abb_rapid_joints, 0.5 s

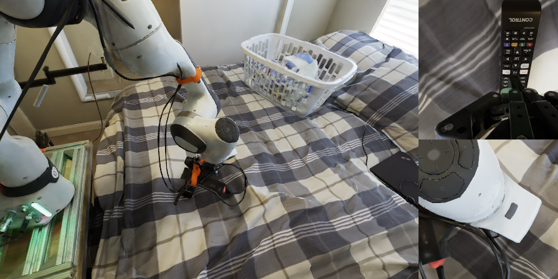R joints -6 31 -3 -127 36 142 -95, 477 -30 111, -13 36 -93, -80 51 31, 0. Camera 340 -493 779, 26 66 -71, 94 -33 3
MoveAbsJ [-6.3,30.7,-2.5,-127.1,36.2,141.8,-95.4], vmax, fine, tool0;
g_MoveTo 0.0;

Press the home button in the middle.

MoveAbsJ [-4.6,33.0,-2.7,-125.6,34.8,141.5,-92.1], vmax, fine, tool0;
g_MoveTo 0.1;
